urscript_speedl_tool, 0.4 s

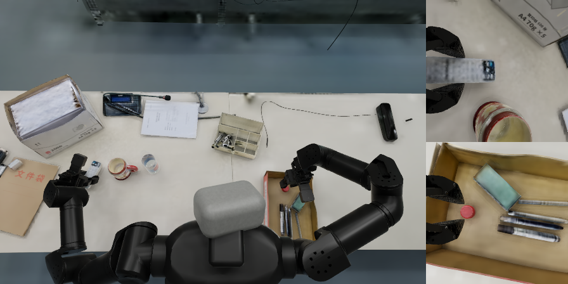R 381 1256 295, 1 100 -8, -99 0 -14, 29. L -568 1270 350, 2 90 44, 93 15 -34, 48. Camera 1311, 2 92 38, 100 -2 0

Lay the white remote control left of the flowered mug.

speedl(in_tool([0.000, 0.000, 0.000, 0.00, 0.00, 0.00]), a=5) # right
rq_move(176) # right
speedl(in_tool([-0.018, 0.006, 0.040, 0.00, 0.00, 0.00]), a=5) # left
rq_move(243) # left
